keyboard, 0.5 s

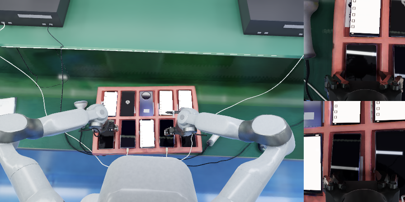R 133 1272 462, -14 98 12, 99 13 4, 81. L -221 1281 486, -1 99 14, 100 0 5, 87. Camera 1314, 1 88 47, 100 -1 0

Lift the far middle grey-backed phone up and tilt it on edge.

R> d33 r18 w28 l3 x1 L> d18 r38 w13 i1 x6
